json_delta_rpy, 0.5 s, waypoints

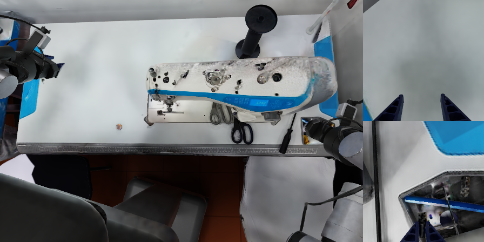R 410 -490 27, 42 11 -90, -16 -97 -19, 9. L 403 417 109, 54 4 -84, -28 -93 -22, 40. Camera 208 -150 843, 13 12 -98, 26 -96 -8

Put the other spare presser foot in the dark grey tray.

{"right": {"position": {"x": -0.8, "y": 0.5, "z": -19.6}, "rotation": {"roll": 0.0, "pitch": 0.1, "yaw": -0.1}, "grip": 0.00}, "left": {"position": {"x": 0.2, "y": -0.2, "z": 0.1}}}
